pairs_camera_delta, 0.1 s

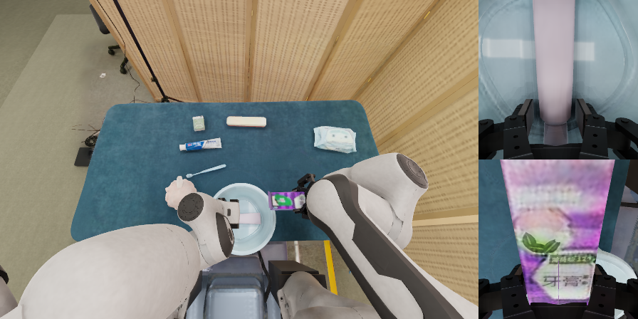R 189 136 604, -34 36 87, 1 93 -38, 50. L -49 235 738, 21 37 90, 1 92 -38, 41. Camera 803, 0 -39 -92

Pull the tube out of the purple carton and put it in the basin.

R: position x=+0 y=+0 z=+0 grip=-40 | L: position x=+3 y=-1 z=+0 rotation rx=+0.0 ry=+0.1 rz=-0.1 grip=+5
